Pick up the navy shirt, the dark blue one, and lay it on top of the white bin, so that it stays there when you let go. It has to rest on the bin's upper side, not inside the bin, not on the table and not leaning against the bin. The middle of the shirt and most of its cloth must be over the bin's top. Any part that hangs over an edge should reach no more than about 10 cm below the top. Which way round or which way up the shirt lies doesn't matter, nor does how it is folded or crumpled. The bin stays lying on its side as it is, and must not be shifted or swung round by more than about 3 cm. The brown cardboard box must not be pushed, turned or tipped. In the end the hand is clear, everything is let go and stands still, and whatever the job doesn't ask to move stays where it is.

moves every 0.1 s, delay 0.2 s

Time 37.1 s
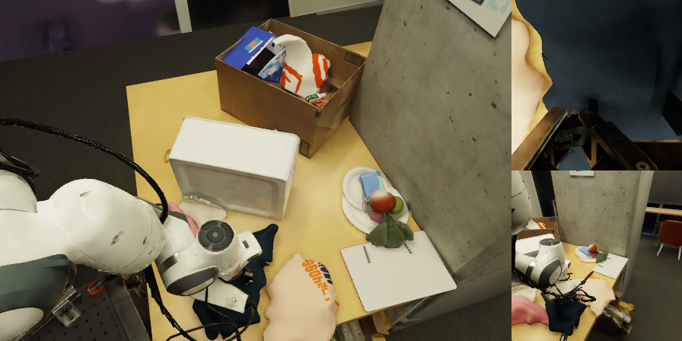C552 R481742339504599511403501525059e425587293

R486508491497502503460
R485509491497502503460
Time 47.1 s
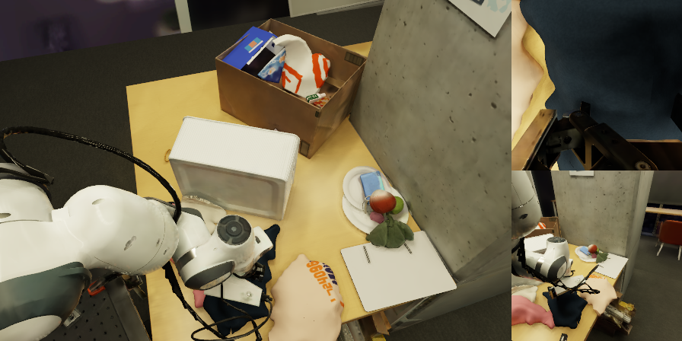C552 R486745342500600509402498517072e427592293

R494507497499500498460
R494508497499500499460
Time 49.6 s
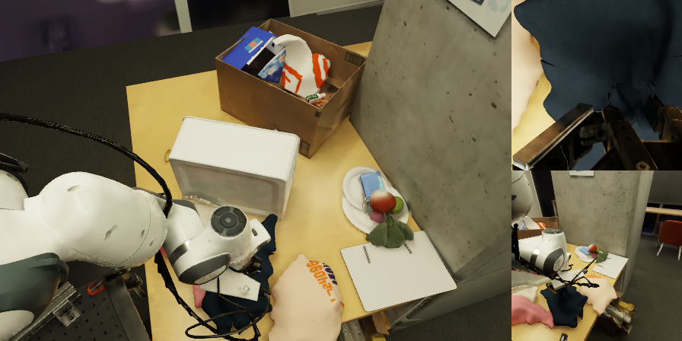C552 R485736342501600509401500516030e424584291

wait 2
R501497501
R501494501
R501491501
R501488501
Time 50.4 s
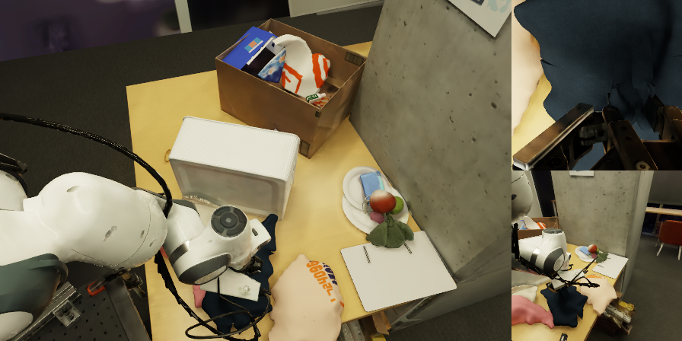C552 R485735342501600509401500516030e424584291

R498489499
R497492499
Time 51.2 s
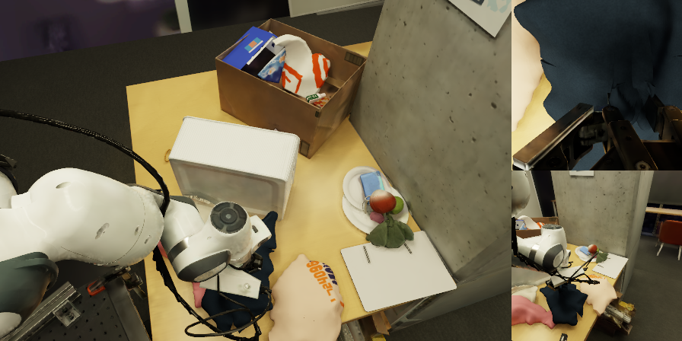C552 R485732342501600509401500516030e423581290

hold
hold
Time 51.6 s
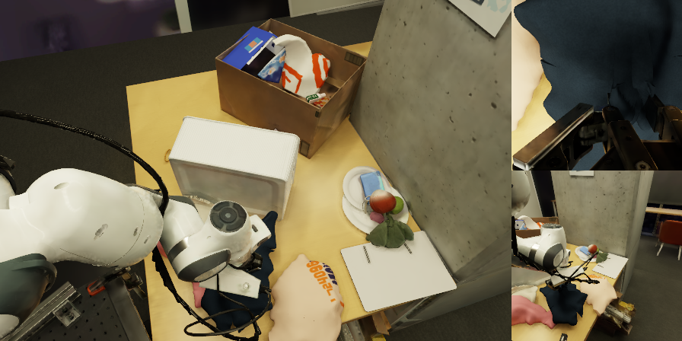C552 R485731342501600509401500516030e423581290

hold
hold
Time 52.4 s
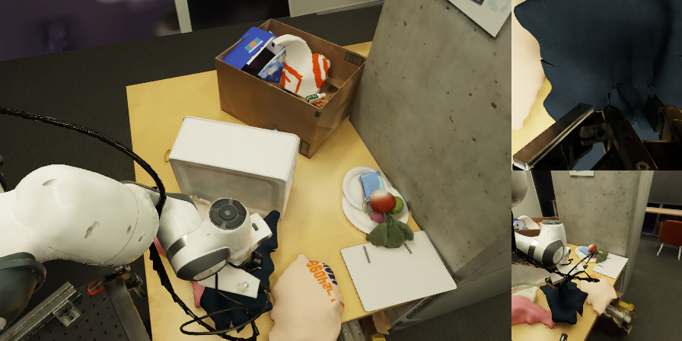C552 R486726341502600509402500520030e421577288

R493446499502516502490
R493443503503519502490
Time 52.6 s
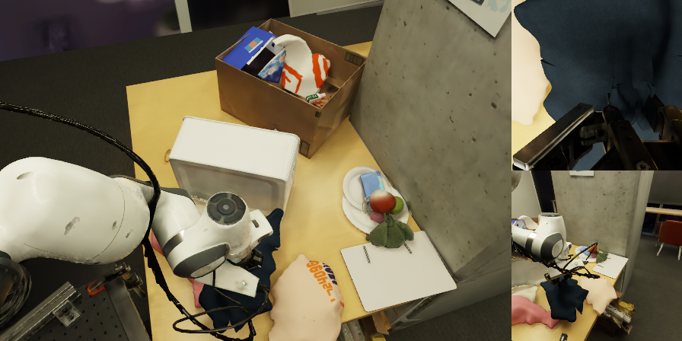C552 R486719340502600509403500524030e418572287

R493442506503522502490
R493442508503523502490
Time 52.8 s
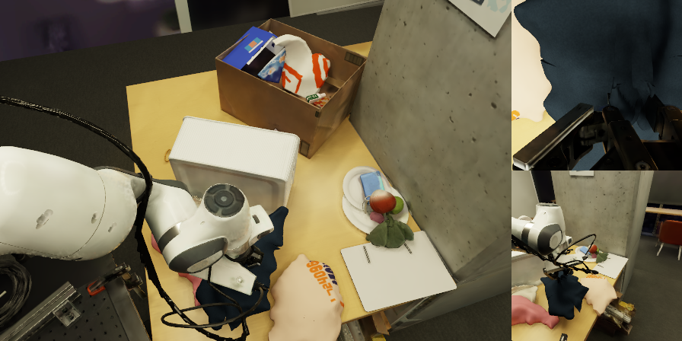C552 R486712339503600509405500531030e415567285

R493443510503523502490
R494444510503523501490
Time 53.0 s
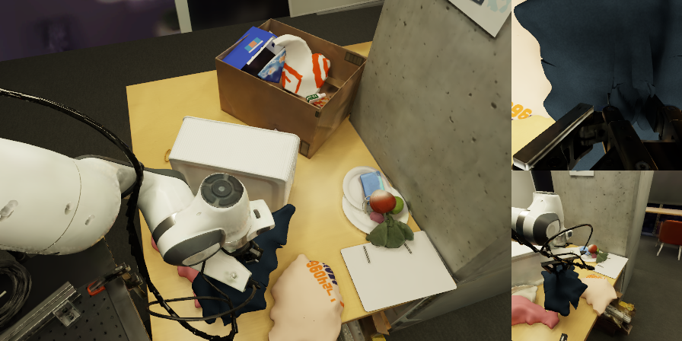C552 R486703340503600509409499541030e411563283

R495445510503523501490
R496445510503523501490
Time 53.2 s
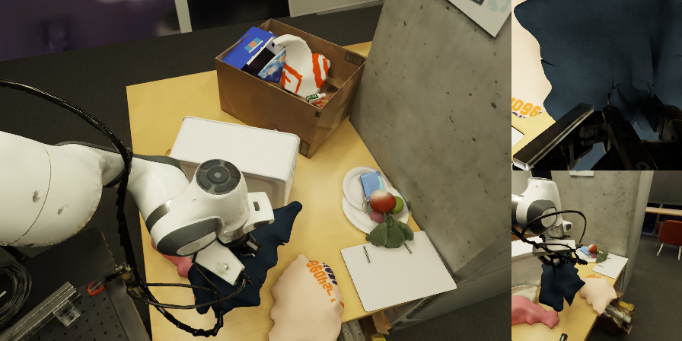C552 R485694341503599510414498551030e406558281

R496446512503523502490
R496447515503523502490
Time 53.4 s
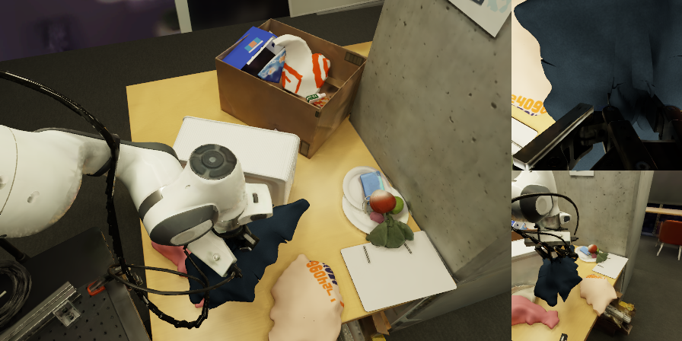C552 R485686342504599510421497561030e402555280

R496450520504523502490
R497453525504523502490
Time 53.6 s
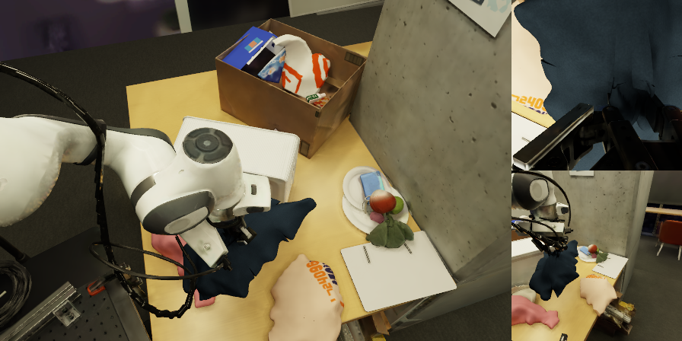C552 R484678343505599510428497569030e398552279

R498457532504523502490
R499460538504523502490
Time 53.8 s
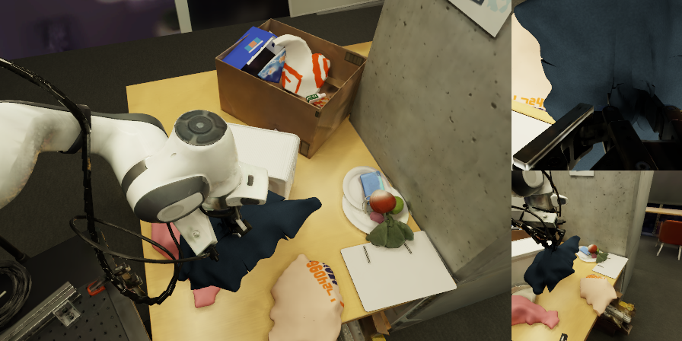C552 R483671344506599510437496577030e394549278

R499466544504522502490
R500471548503521501490
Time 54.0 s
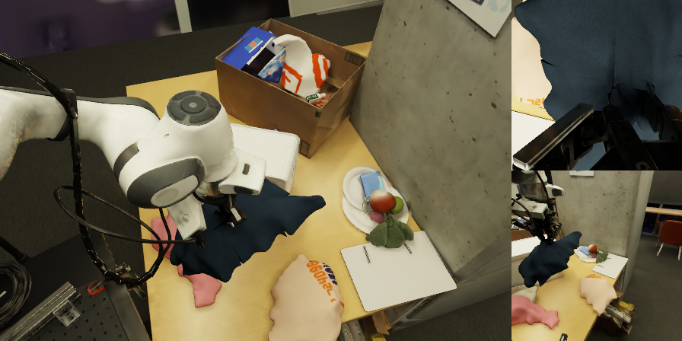C552 R482664348507599510446495584030e391548277

R502481539502516501490
R503487542501514501490
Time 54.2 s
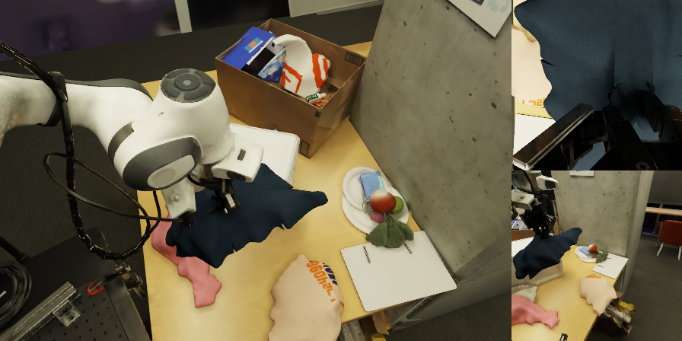C552 R481659353507599511456493590030e390548277

R504492545501514501490
R506495545501513501490
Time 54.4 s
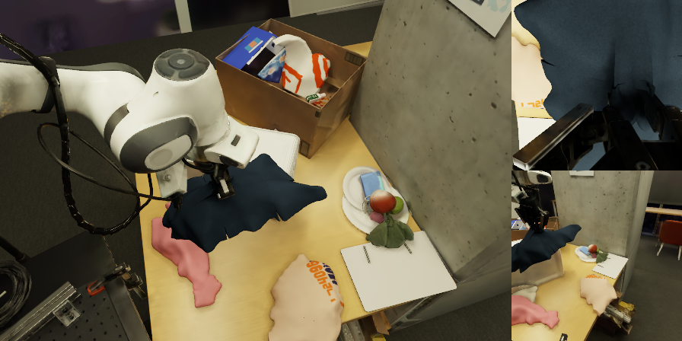C552 R479655359507599512465492593030e389548279

R506500551501512500490
R506504554501512500490
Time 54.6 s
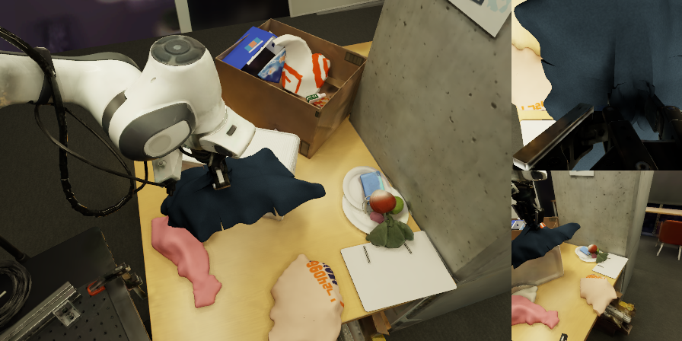C552 R478653363508599512472491595030e389548280

R507506551501510500490
R506507554500510501490
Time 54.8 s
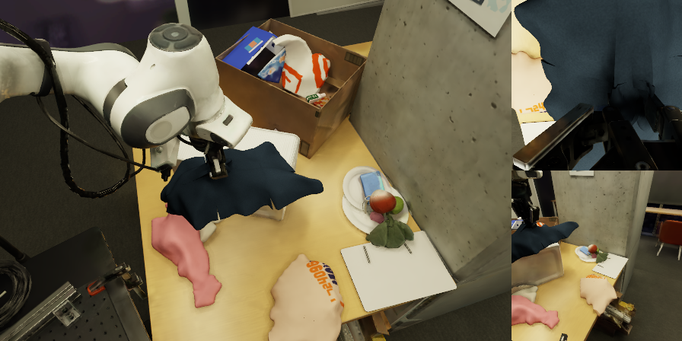C552 R477652369508599512478490597030e390549282

R506507556500511501490
R507507553500510501490
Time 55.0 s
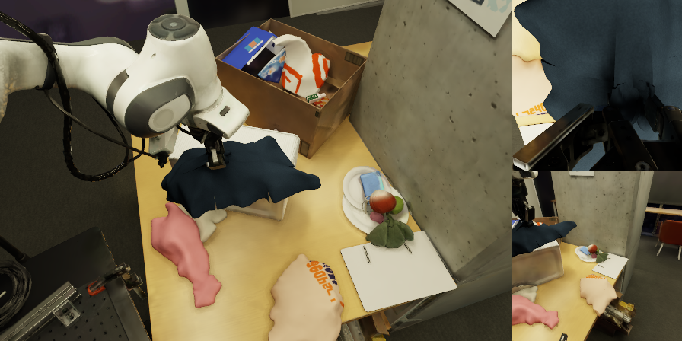C552 R477652375509599512483490598030e391551285

R506507556501510500490
R506508557501510500490
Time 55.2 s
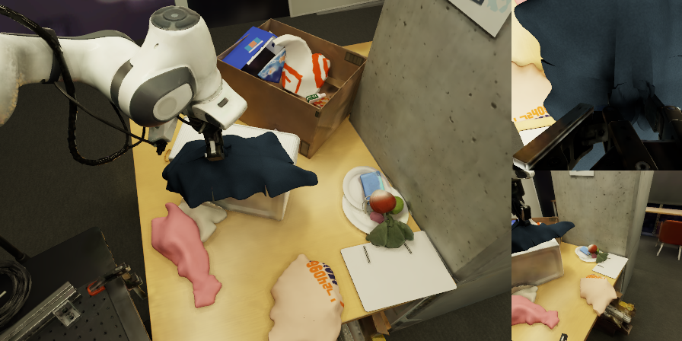C552 R476652381509599512489489599030e392553288

R506508553500509500490
R505508556500509500490
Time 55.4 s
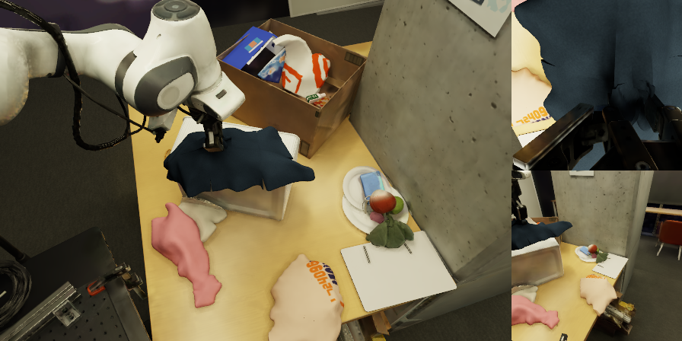C552 R475652387509599512495489599030e394555292

R504509558500510500490
R504509555500509500490
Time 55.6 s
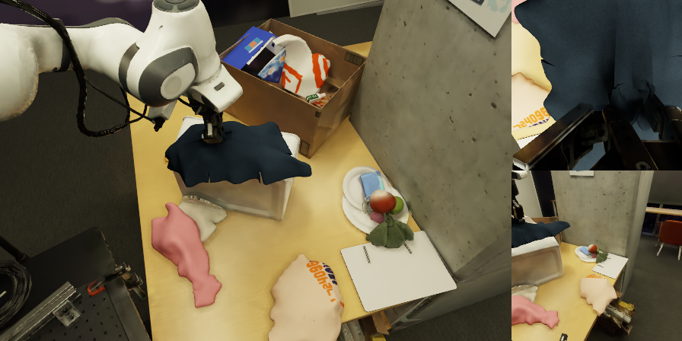C552 R475652394509599512500488599029e395558295

R504511557500510500490
R503512559500510499490
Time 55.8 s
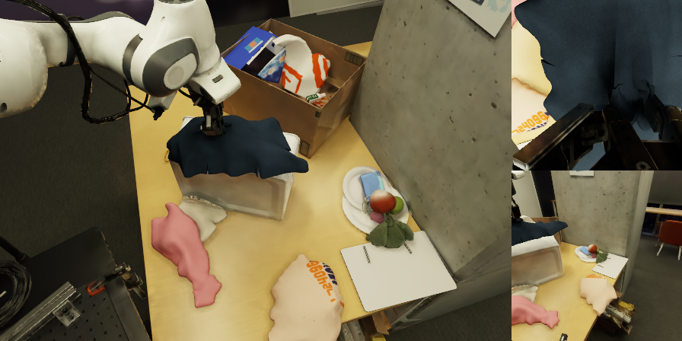C552 R474653400509599511506488599029e396561299

R504512554501509499490
R503519552501507499490
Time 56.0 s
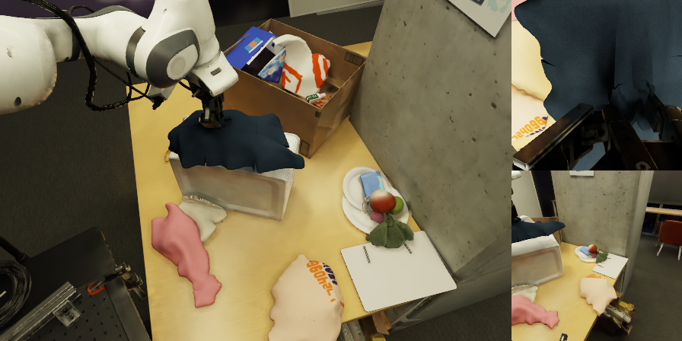C552 R473653406509599511511488599029e397565303

R503525547500506499490
R504523537500504499490
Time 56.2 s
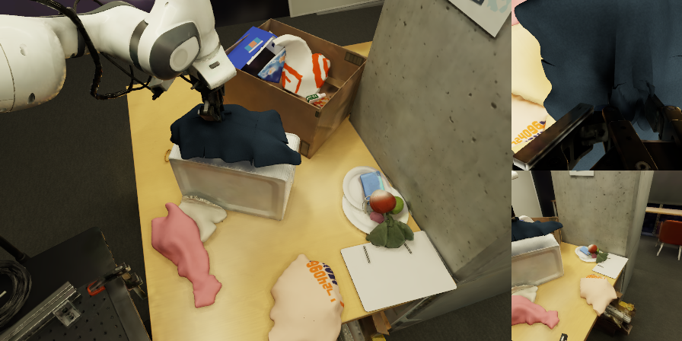C552 R473654412510599511516488598029e398570307

R504526530500503499490
R503526524
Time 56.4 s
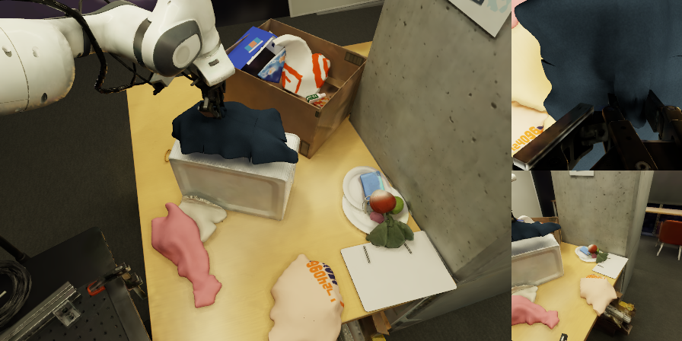C552 R473656417510599511520488597029e399574311

R502525520
R501522518
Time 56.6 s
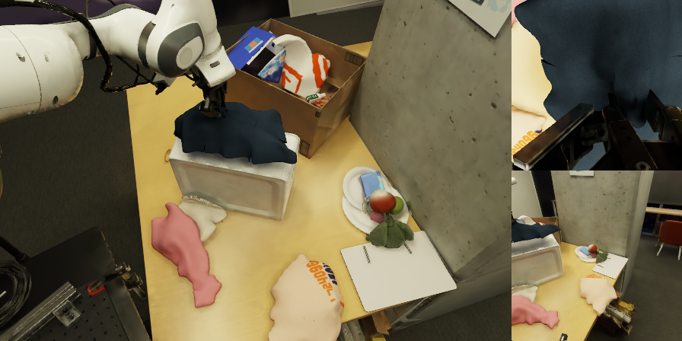C552 R473659419510599510522488597029e400578313

R501520517
R501518516
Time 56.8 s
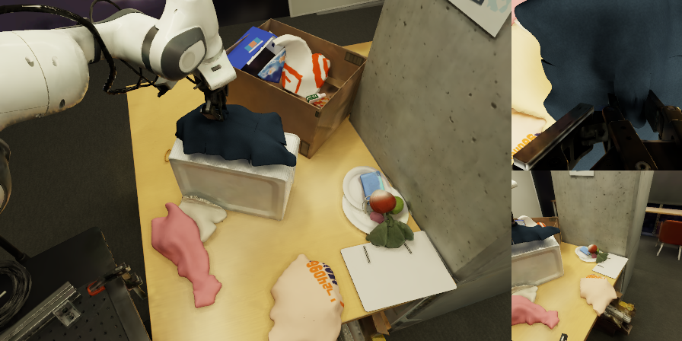C552 R473662420509599510523488597029e400580314

R501517516
R501517516
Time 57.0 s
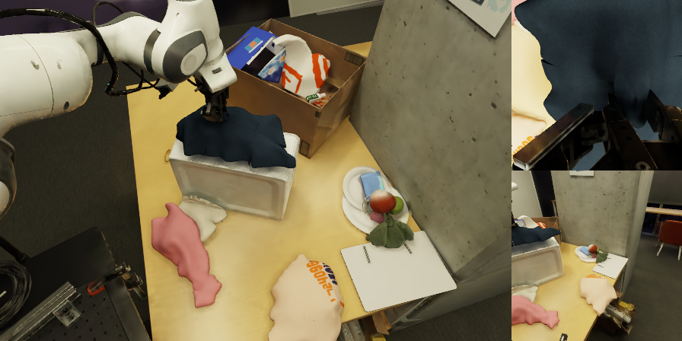C552 R473664420509599509523489597029e401581315

R501517516501499497490
R501517516502499497490
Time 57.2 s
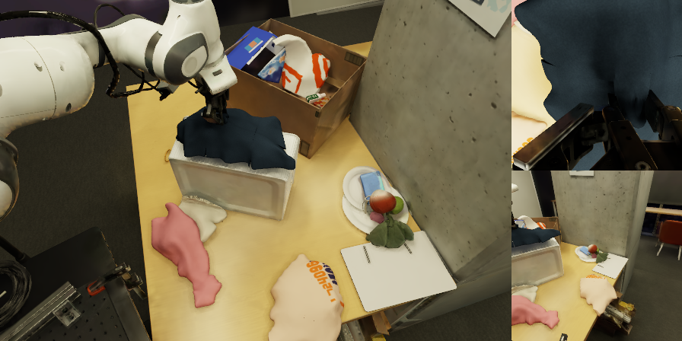C552 R473665420509599509523489597029e401582315

R501514516502499497490
R501513515502499497490
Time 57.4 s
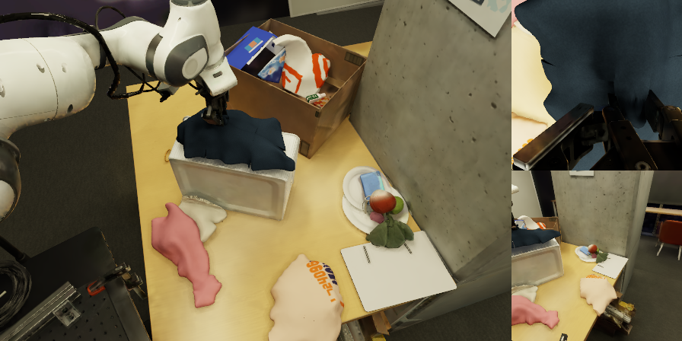C552 R473667420509599509523489597029e401582315

R501513514501498498490
R501513514501498498490
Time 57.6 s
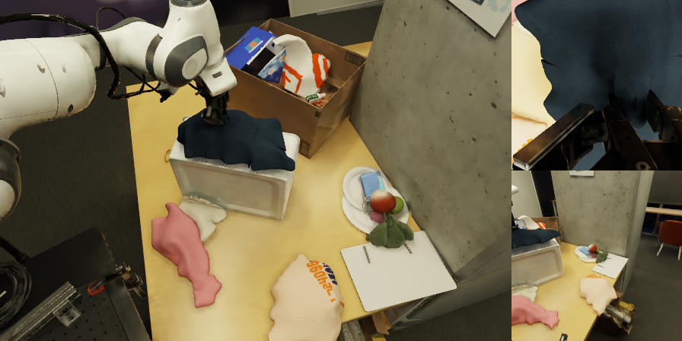C552 R473667421509599509524489597029e401582315

R500513514501498498490
R501512514501498498490
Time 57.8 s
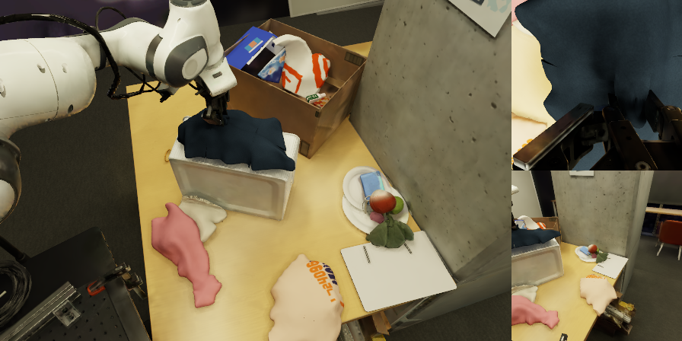C552 R473667421509599509524489596029e401582315

R500512514501498498490
R500510512
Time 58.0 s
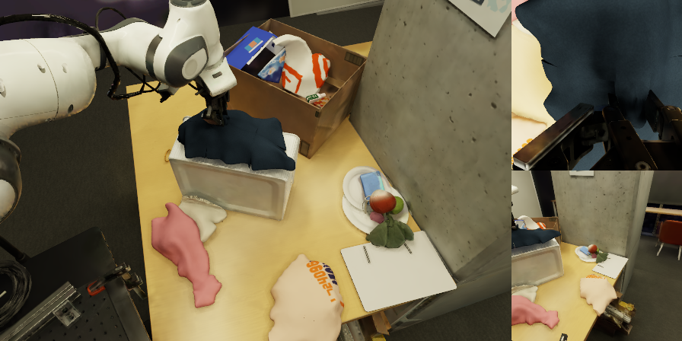C552 R473667421510599509524489597029e401583316

R500507507501499500472
R501505503501500500473
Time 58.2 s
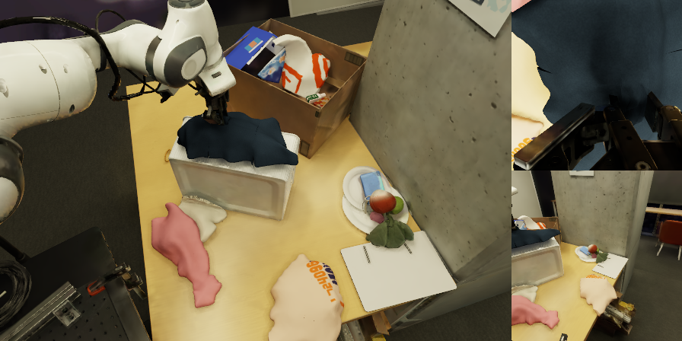C552 R473668423511599509523488597028e400584317

R501505501501500501473
R500505501
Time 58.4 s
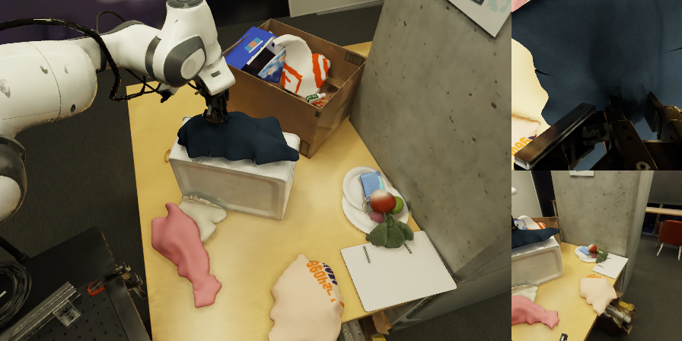C552 R473669424512599509522488597027e400585318

R500505501
R500505501501500501540
R500505501501500501540
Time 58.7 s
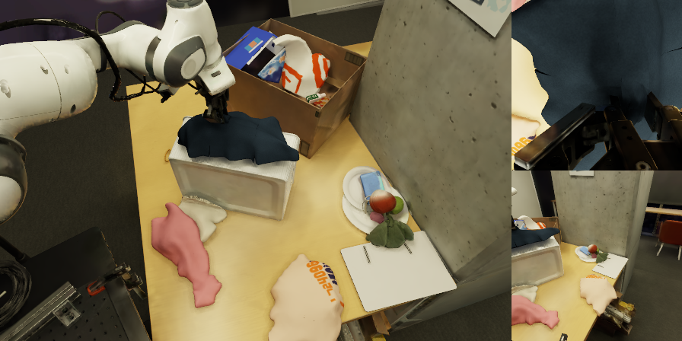C552 R473669424512599509522488597027e400585318

R500505501501500501540
R499506500501500501540
